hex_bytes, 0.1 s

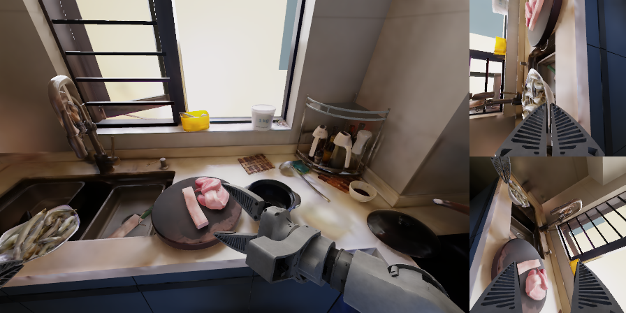R -25 353 309, -72 24 65, 15 -86 49, 109. L -525 473 238, 10 48 87, 5 87 -48, 5. Base. Camera 580, 1 54 84, 100 -1 0

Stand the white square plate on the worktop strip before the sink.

80080080080080080015B7A48207F17FB7DC7ECFFF800800800
